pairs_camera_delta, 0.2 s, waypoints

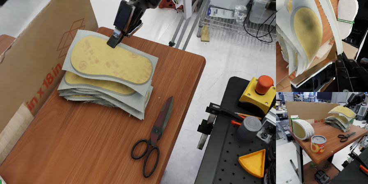R -54 -113 703, -56 83 3, -16 -8 -98, 5. Camera 670, 0 -59 -81

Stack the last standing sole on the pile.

position x=-7 y=+13 z=+26 rotation rx=-4.7 ry=+0.1 rz=-1.3 grip=-5
